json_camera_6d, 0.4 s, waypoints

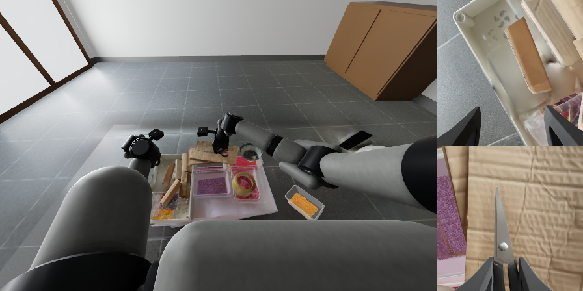R -10 23 728, -27 66 70, 10 -71 70, 20. L -280 64 653, 4 39 92, 90 40 -20, 49. Base. Camera 894, -1 -69 -72
{"right": {"position": [-0.010, 0.023, 0.728], "rotation": [-0.957, -0.260, -0.131, 0.096, -0.705, 0.702], "gripper": 0.020}, "left": {"position": [-0.280, 0.064, 0.653], "rotation": [0.444, -0.830, 0.336, 0.895, 0.396, -0.204], "gripper": 0.049}, "base": [0.000, 0.000, 0.000]}

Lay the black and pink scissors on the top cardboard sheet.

{"right": {"position": [-0.013, 0.030, 0.749], "rotation": [-0.956, -0.260, -0.134, 0.093, -0.704, 0.704], "gripper": 0.000}, "left": {"position": [-0.280, 0.064, 0.653], "rotation": [0.445, -0.830, 0.336, 0.895, 0.397, -0.203], "gripper": 0.050}, "base": [0.000, 0.000, 0.001]}
